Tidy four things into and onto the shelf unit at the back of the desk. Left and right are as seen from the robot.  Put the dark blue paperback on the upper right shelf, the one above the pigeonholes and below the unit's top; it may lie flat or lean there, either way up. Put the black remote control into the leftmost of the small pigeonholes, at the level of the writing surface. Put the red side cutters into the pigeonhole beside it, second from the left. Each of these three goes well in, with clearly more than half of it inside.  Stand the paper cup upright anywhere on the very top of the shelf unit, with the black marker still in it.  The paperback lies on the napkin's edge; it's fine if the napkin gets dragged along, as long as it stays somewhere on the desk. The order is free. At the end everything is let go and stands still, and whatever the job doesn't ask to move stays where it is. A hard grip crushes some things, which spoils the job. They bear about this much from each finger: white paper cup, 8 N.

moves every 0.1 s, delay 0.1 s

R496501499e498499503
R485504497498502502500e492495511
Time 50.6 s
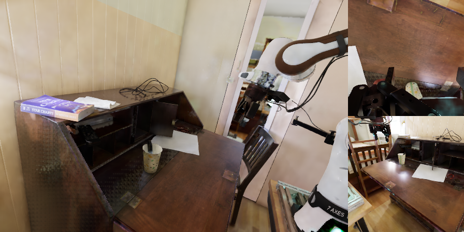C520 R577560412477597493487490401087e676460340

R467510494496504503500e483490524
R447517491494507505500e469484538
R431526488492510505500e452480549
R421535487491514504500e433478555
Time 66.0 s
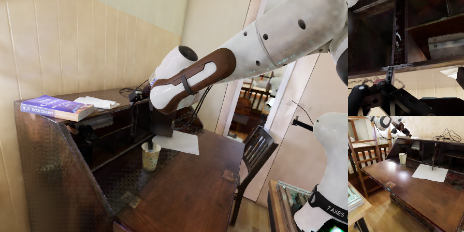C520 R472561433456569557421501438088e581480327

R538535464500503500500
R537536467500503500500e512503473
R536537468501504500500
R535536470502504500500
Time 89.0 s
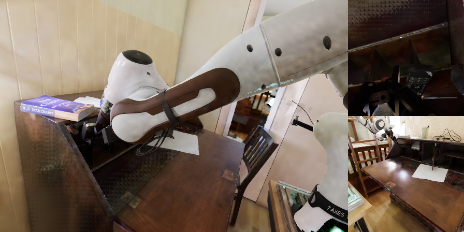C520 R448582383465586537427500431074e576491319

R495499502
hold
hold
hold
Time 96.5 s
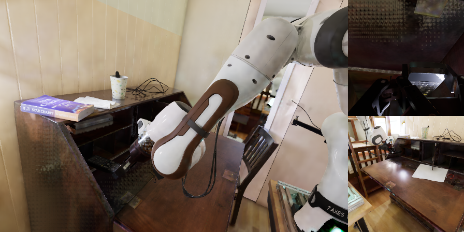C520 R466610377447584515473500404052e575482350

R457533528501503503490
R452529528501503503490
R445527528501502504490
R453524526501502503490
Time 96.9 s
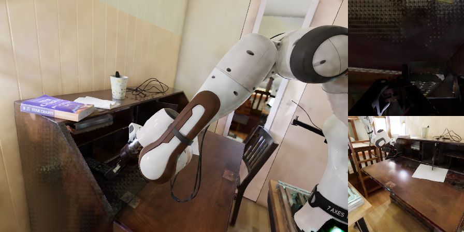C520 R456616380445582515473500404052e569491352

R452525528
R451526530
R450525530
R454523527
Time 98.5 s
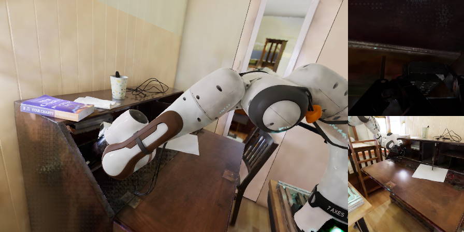C520 R428623390442580515474499403052e559517353

R495516512500503499490
R496515512500503498490
R497515512500503498490
R498515513500503498490
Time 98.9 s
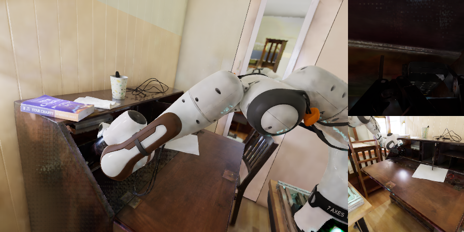C520 R427623390442580515474499403052e559519354

R497513511500503499490
R496508507
R495502503
R497499500
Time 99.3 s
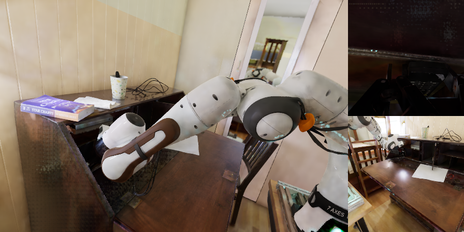C520 R427627393443581517472500404052e559523354

hold
hold
hold
hold
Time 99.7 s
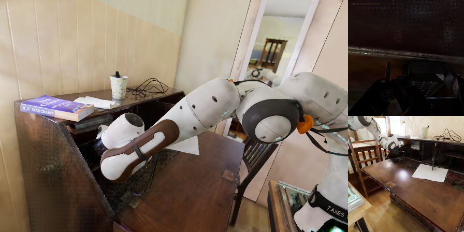C520 R426627393443581517471500404052e558524354

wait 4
R501499499
R501499499
R501499499500500500514
R501499499500500500509
R501499499500500500509
R501499499
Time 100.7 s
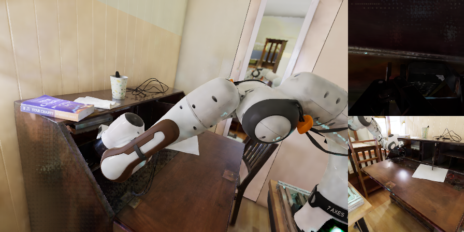C520 R426627393443581517471500404059e558524354

hold
R502500499
R502500499
R502500499
R502500499
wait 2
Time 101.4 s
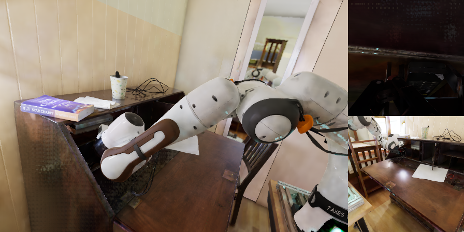C520 R426627393443581517471500404060e558523354

hold
hold
R510491497
R520482493
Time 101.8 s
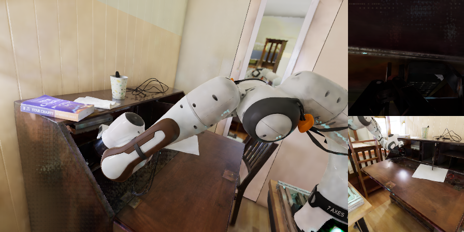C520 R426627393443581517471499404060e559522354

R533464491504498501500
R544449489507497501500
R550435490513495501500
R553428491517493501500
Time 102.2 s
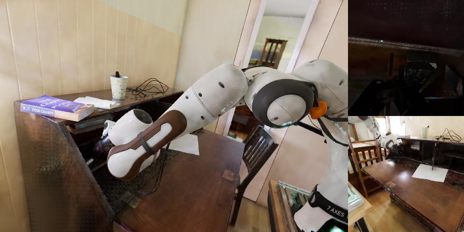C520 R432617391440578519472503404060e561511351

R548431494521491499500
R542437496523489498500
R531448496523487496500
R520456497524486495500
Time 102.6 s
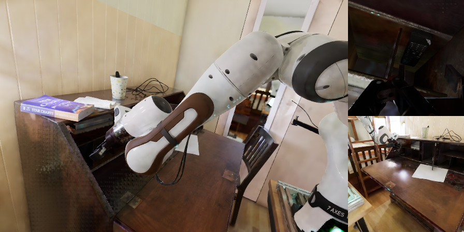C520 R443598387437573528482521404060e569493341

R511460497524485494500
R504461497525484494500
R500461496524483494500
R498460495524483494500
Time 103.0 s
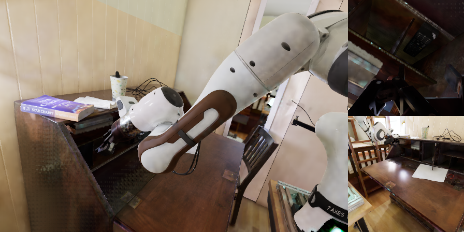C520 R447587385437569535498543410060e574486331

R497458494524483494500
R497456493524483494500
R495456491525483495500
R494456490525484495500
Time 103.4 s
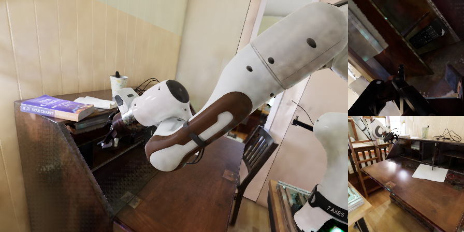C520 R448578384435565539515562423060e578484324

R490457489526484497500
R486458489526484499500
R481461489528484501500
R476462489529484504500
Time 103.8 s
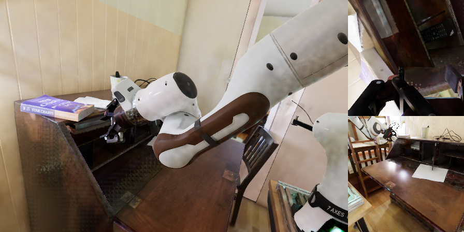C520 R449569381432560543529575441060e582483317

R473463489530484505500
R471464487530484506500
R472466486527486506500
R474468486523487506500
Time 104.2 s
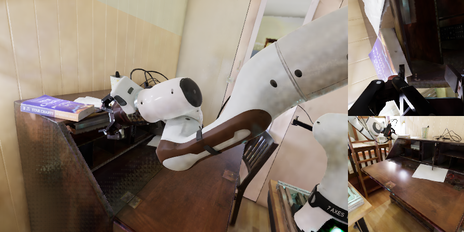C520 R447562380425548546534587464060e582488311

R476473486517490505500
R478477487512493504500
R480479487509495503500
R480479486507496503500
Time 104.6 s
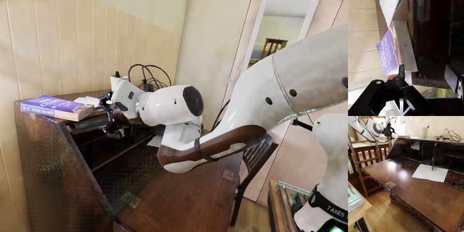C520 R445560380422542546535591476060e581492308

R480479486506496504500
R480480486506496504500
R482483487505496503500
R487489491503497502500
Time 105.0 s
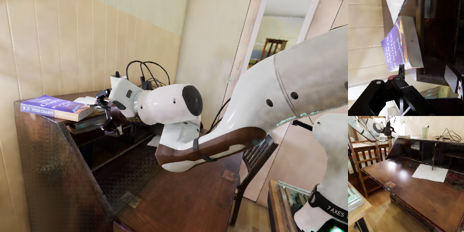C520 R443557378420539546534592480060e581494306

R492495496
R497498500
R500500502
R501501503
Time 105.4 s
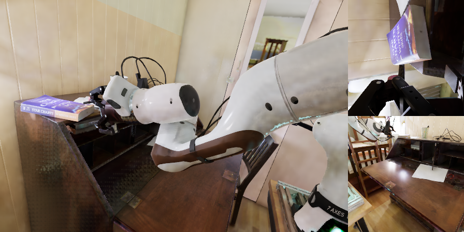C520 R440555376419537545533593484060e581495305

R501501502
R501501502
hold
hold
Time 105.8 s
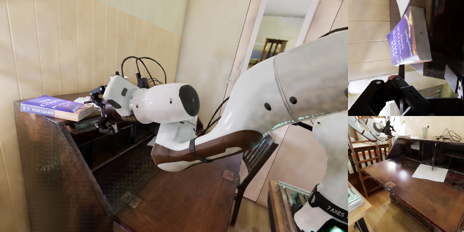C520 R440555377419537546533593484060e581496306

hold
R501501498
R501501498
R493508502
R486515506
R478520510499499501500
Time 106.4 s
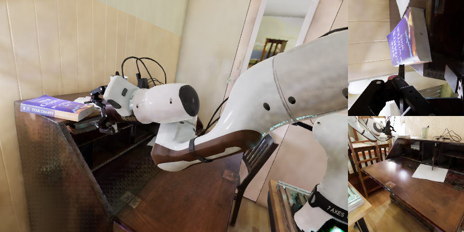C520 R440555377419537546533593483060e580496306

R473520513
R476515511
R477512509
R477509507
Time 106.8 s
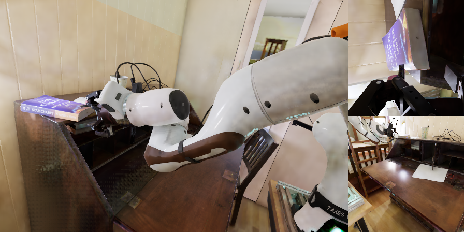C520 R435560381419537545533593483060e575499311

R482507503
R482507504
R483507504
R484507504
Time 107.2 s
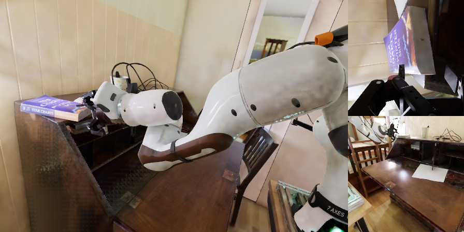C520 R431560383418536544532593484060e572502313

R487508504
R488508504
R488509503
R488509503
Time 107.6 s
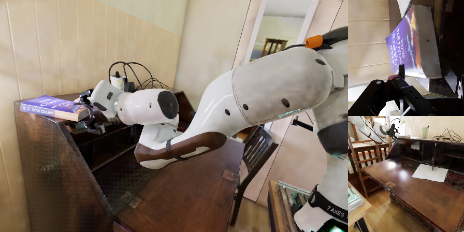C520 R428560384417535544531594484060e571503316

R487510504
R489510503
R491510502
R494510501
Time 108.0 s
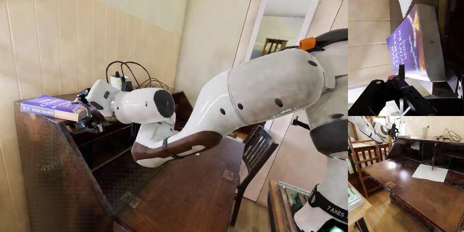C520 R426560385417535544531594484060e570504317

R495510500
R496509499
R497509499
R497508499
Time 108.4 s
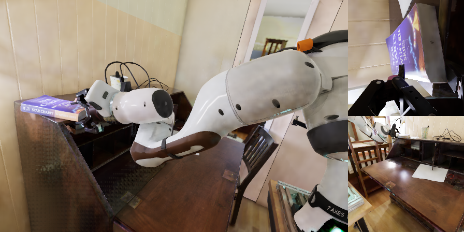C520 R425561385418536544532593484060e569505318

R498505500
R499502501
hold
hold
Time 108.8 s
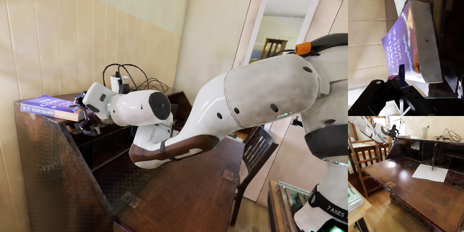C520 R424563385418536544532593483060e569506318

hold
hold
hold
R501499500499500500460
R501499500499500500460
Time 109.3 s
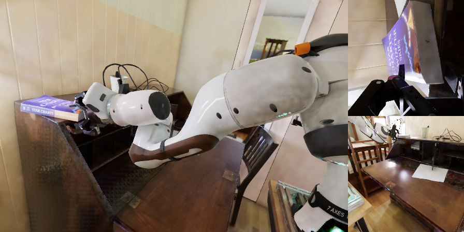C520 R424563385418536545532593483059e569506318

R501499500500500500460
R501499500500500500460
R501499500500500500460
R501499500500500500460
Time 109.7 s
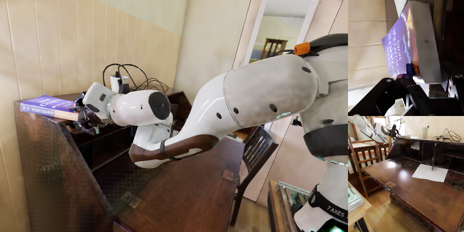C520 R424563385418536544532593483041e569506318

R501499500500500500460
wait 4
R502485499
R503471499
R505454498
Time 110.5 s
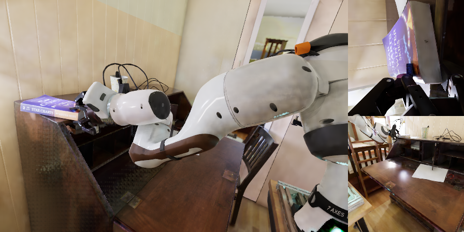C520 R424561385418536544532593483041e569505318

R507443497499501499460
R512439496499500498463
R517439495499498496466
R528448497498491492468
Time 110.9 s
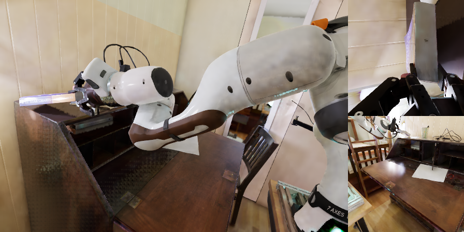C520 R423545386417534545530594483032e572496321

R537453501498485490468
R545462504496479487468
R548465504495475487490
R543471502495477490490
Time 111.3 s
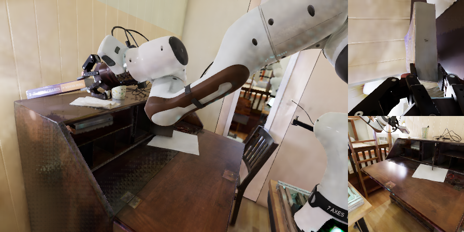C520 R430536388417544535541590485031e581478333

R538467498497480494490e557455587
R530471495500485496490e547470561
R526485495500488496490e537481548
R523492499500490496490
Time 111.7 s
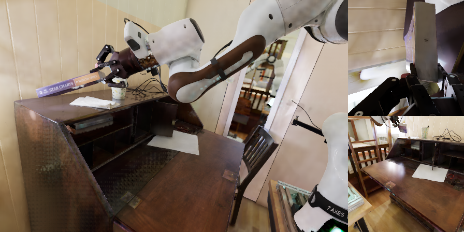C520 R439528390416550520549586489031e594465358

R522494502500491496490
R521498504500492496490
R519497506500493496490
R525497513499494496490
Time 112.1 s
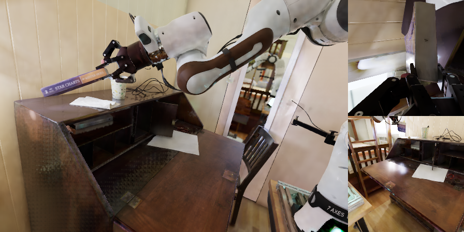C520 R444525390416553513553585494031e602462368

R522498514498496498490
R527499520497496498490
R531500526496496498490
R526499523496497498490e529500529
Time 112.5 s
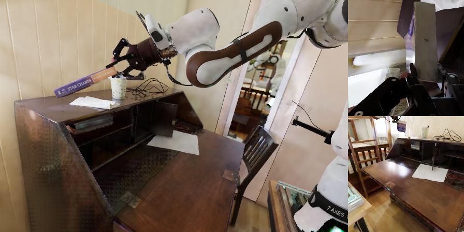C520 R451524393418556509557582498031e610461375

R527497529496499501490e529500524
R528496532496501502490
R531497533496502503490
R525496528496502503490
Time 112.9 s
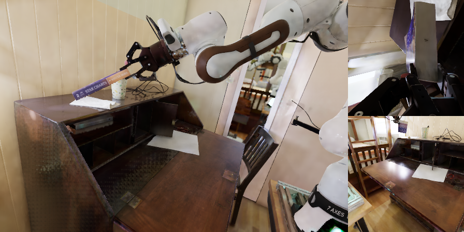C520 R460524401419559508559581499031e618460381

R525496530496503504490
R526494532496504505490
R529493535497505506490
R523491531497505507490
